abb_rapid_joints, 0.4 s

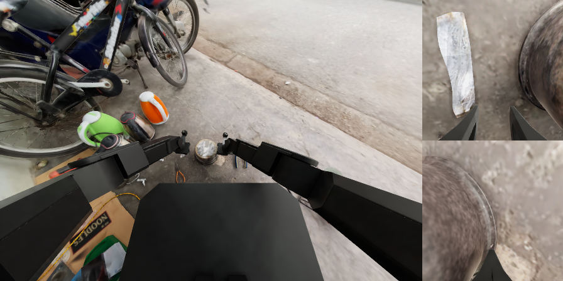R joints -32 5 67 -37 -78 -12 37, 529 -25 30, 9 37 -92, 3 -93 -37, 0. L joints 33 -25 -71 54 71 11 -43, 527 190 55, 9 -19 -98, -20 -96 17, 30. Torso joints 329. Base. Camera 217 24 752, 49 1 -87, 0 -100 -1
T_ROB_R: MoveAbsJ [-32.3,4.9,66.5,-36.9,-78.2,-11.9,37.2], vmax, fine, tool0;
T_ROB_R: g_MoveTo 0.0;
T_ROB_L: MoveAbsJ [33.1,-24.9,-71.5,53.6,71.1,10.9,-43.3], vmax, fine, tool0;
T_ROB_L: g_MoveTo 30.3;
Set_torso [329.4];
Set_base [0.0,0.0,0.0];

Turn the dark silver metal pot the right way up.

T_ROB_L: MoveAbsJ [31.9,-24.9,-65.1,46.5,80.3,-1.1,-42.1], vmax, fine, tool0;
T_ROB_L: g_MoveTo 0.0;
